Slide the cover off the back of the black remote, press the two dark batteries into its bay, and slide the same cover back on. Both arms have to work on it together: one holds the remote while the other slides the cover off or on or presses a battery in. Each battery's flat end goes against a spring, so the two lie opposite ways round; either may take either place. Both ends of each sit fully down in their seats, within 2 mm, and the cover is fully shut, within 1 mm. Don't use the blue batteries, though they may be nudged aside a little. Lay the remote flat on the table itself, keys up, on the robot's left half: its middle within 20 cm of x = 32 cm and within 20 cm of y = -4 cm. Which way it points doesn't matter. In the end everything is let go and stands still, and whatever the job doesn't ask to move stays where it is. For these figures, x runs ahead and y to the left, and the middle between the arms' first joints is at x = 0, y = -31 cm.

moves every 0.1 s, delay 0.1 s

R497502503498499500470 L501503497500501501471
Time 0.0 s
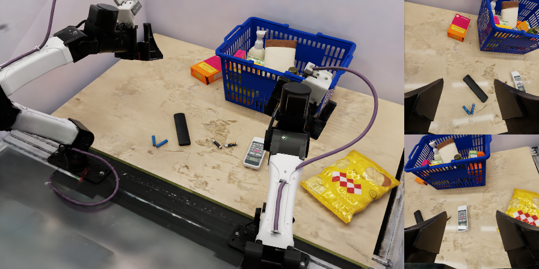C543 R559669459537522590588523459088 L460670526559539571581475447088

R493505506497498500470 L502506494500502501471
R484512514492495499478 L505515486501505503479
R476517521489493499500 L508524478501507504500
R466525530484491498500 L511534468502510506500
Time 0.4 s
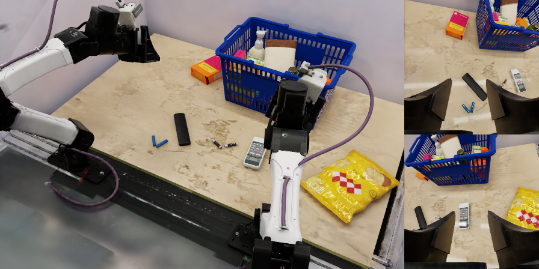C543 R554673462530529591591520464059 L461674522561541568579476443060

R460527536481491497500 L513537464503511506500
R455527542480491497500 L514540462505512506500
R452523546481491497500 L515540462505512506500
R451522548482491498500 L516539463506511505500
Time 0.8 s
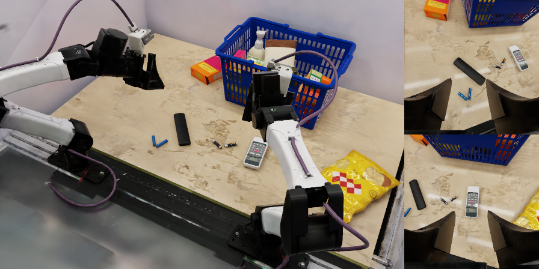C543 R538689475517554582597507476059 L466689507568547556569484429060

R448520549483490499500 L517537464506510504500
R446521550482489499500 L518537465505509504500
R443524550481487499500 L518537465505509503500
R440528549479485500500 L520537465504508502500
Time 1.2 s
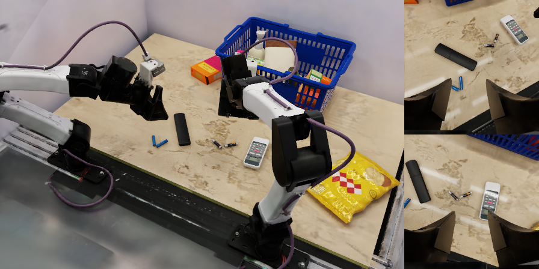C543 R521700491510572569599499487059 L471702492573552545556493417060

R439529547478484500500 L520541463503509503500
R439531544478484500500 L521539463503509502500
R439532541477483499500 L523535463502509500500
R441532536479484499500 L522529468501507499500
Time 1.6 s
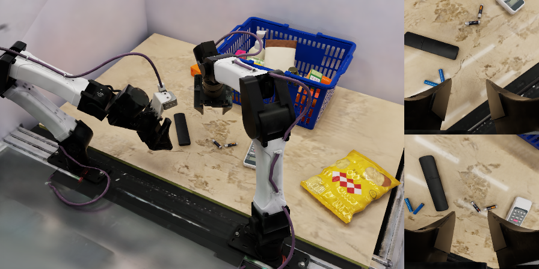C543 R502712509501585552600498501059 L475720478572560535541503409060

R444532533480485499500 L521521472500505497500
R454527522484489498500 L518511481500502495500
R463522515487491498500 L514506487500501494500
R477514503490494497500 L510500495500499494500
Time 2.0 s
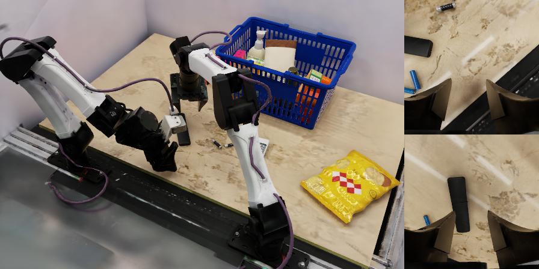C543 R485724524495591540599500512059 L479727470573562529534504406060

R485506497493496498500 L507497499500498495500
R495501491494497497500 L504496501500497496500
R499497489495498498500 L503497502500497497500
R499496491497498498500 L502498502500497497500
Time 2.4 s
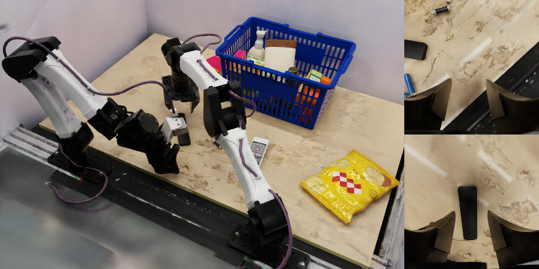C543 R482726525495593536599500514059 L481727469574560528534503406060

R499497491498498499500 L502498502500498497500
R498497493 L501499502500498498500
R498497494
R496489498
